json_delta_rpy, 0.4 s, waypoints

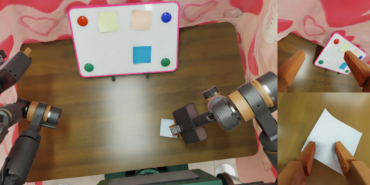R 220 -124 25, -13 48 -87, 96 26 0, 26. L 480 346 372, 73 -19 -65, 21 -84 49, 53. Camera 199 24 1132, 17 -2 -98, -11 -99 0

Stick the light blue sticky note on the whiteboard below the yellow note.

{"right": {"position": {"x": 22.8, "y": 17.9, "z": -4.0}, "rotation": {"roll": 0.1, "pitch": -0.1, "yaw": 0.5}}, "left": {"position": {"x": 0.0, "y": -0.1, "z": 0.0}, "grip": 0.72}}
